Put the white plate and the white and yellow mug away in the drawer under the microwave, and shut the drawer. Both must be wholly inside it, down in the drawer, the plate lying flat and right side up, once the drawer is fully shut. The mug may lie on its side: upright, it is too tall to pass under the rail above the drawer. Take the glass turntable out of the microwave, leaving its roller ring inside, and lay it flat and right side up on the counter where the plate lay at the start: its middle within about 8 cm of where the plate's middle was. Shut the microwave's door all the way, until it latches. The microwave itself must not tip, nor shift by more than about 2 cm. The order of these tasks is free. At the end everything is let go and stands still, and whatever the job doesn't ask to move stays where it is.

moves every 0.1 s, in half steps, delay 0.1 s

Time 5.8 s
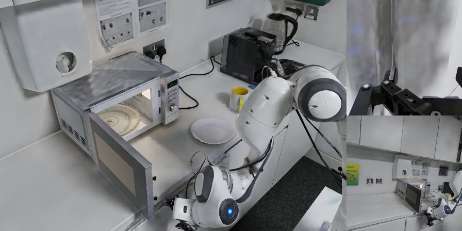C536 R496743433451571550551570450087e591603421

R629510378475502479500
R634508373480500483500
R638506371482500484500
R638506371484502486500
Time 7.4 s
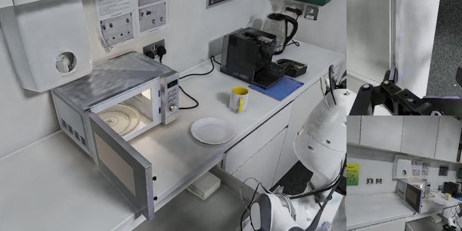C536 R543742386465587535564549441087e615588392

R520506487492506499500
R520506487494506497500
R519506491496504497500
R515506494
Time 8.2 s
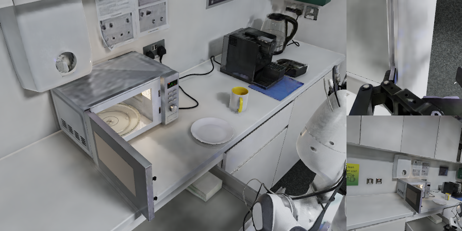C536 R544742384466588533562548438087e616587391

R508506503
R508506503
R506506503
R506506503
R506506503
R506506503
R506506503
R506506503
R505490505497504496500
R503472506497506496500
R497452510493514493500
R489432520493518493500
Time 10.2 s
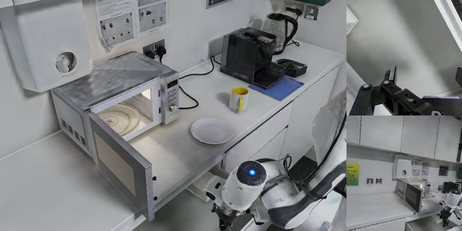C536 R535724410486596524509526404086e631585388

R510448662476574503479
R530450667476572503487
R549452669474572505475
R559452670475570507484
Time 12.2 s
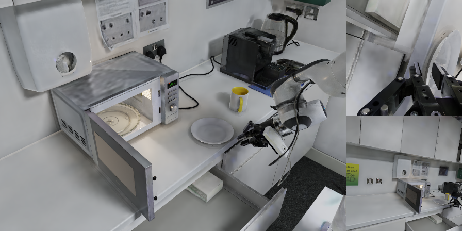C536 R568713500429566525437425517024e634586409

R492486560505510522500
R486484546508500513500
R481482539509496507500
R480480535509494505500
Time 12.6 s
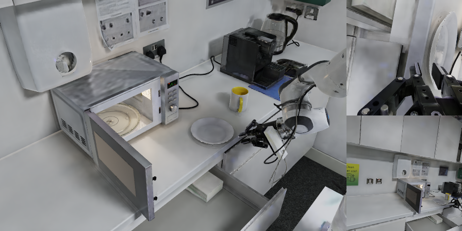C536 R571714506425558533449418526024e631587413

R482480533509494505500
R482480531509492505500
R485486526508494503500
R492494517506494501500
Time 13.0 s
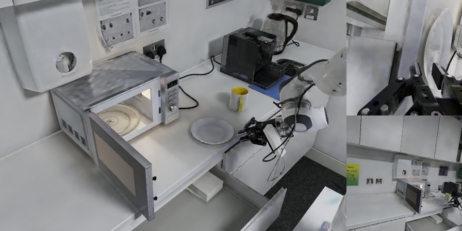C536 R569712509424555534450417524024e630587414

R495500507
hold
R499502496
R499500494
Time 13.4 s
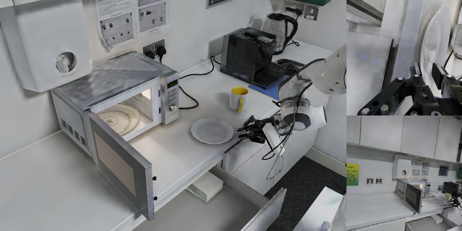C536 R568711511423554534450416521024e629587415

R499498494
R499498494
R501498496
R501498496
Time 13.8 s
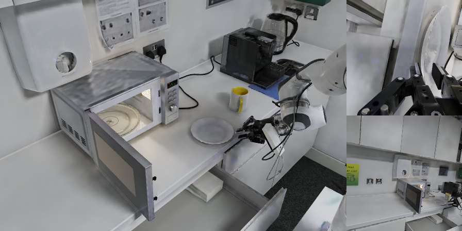C536 R568712511423555533450416521024e628587415

R501496496
R501496496
R499496496
R486504502
R471510508
R461512513
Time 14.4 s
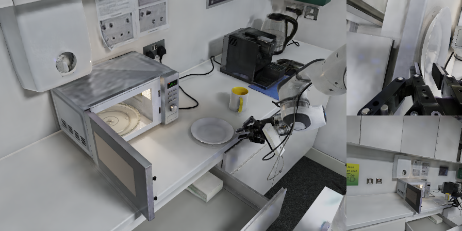C536 R568712510423555533449416521024e628587415

R459516522
R459518526
R459520528
R469518524
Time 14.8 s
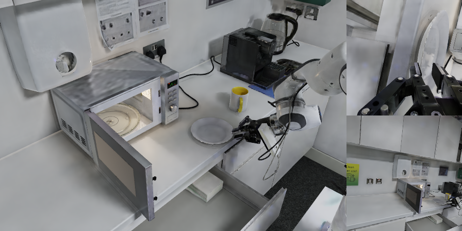C536 R563712511422554532450416520024e626588416

R478516519
R488514516498506500500
R492510513498506500500
R491508511498506500475
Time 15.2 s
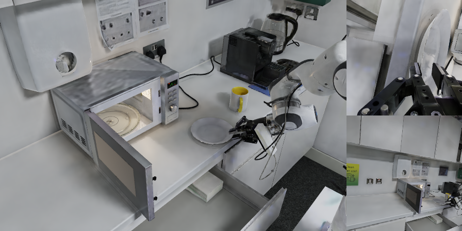C536 R561713512423555532449416520024e623589418

R491508511498506500475
R493510511498504500478
R495508509498502500487
R497502508
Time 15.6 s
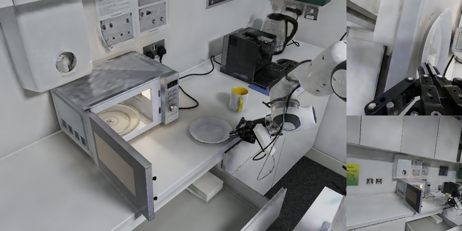C536 R560714513423555533450416521003e622589418

R501500506
hold
R504500501
R504500499
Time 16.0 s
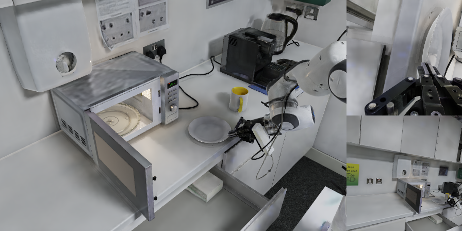C536 R559714514423555533450416522003e621590419

R504500499
hold
R502480498
R502462498
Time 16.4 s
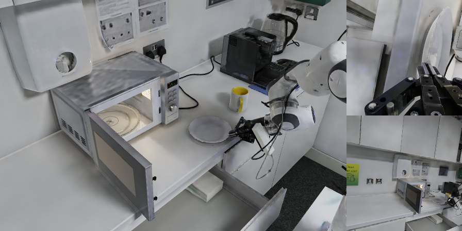C536 R560714514423555533450416522003e621590419

R505434495
R509408493
R511394490
R512390484
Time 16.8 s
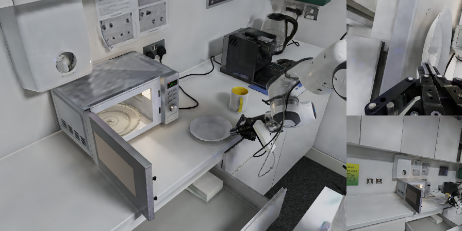C536 R561711515424556532448417523003e624589417

R510414481
R507440477
R505462475
R501476478
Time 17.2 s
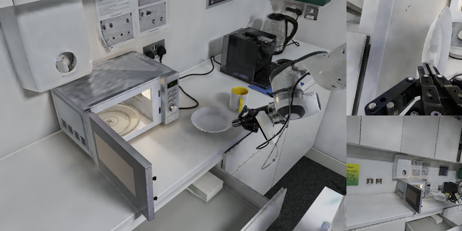C536 R562701515424555534450417522003e631587412

R499480480
R500478482
R500478484
R500478488
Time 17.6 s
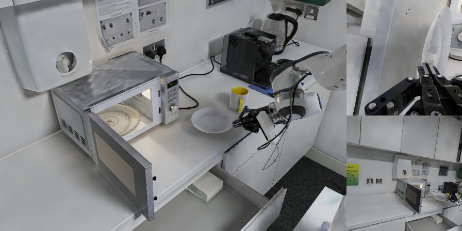C536 R562701514424556533449417522003e632586411

R499486492
R499494496
hold
R498506502
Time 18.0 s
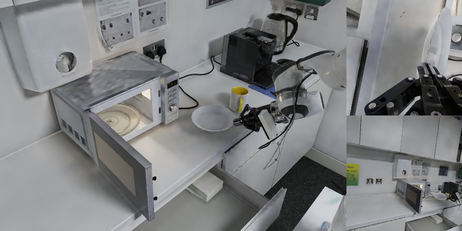C536 R562698512423554533450416522003e635586409

R499508504
R499506504
R499506504
R499506504
R499506504
R499506504
R499504506
R499502506
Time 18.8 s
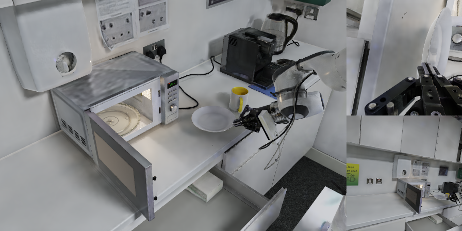C536 R562698512423554533450416522003e635586409

R499500506
R499498506
R499498504
R499498504
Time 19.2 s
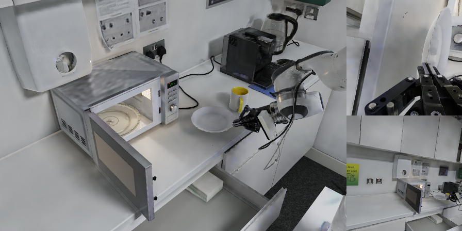C536 R562699512423555533450416522003e635586409

hold
hold
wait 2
R498502486500490500497
R497504474500478500497
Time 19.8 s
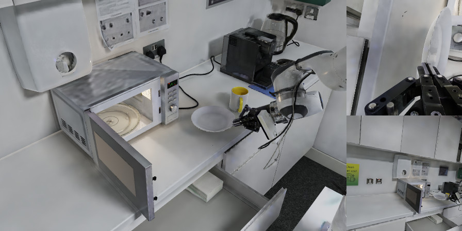C536 R562699513423555533449416521003e634586410

R493510448500458502497
R491514431498444502497
R492520406498432502497
R493524390498426502497
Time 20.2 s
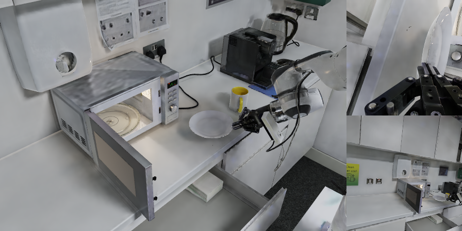C536 R561699508419555520446417512003e635586410

R494526368498422502497
R495526355499418504497
R493528344501418504497
R494530337501420506497
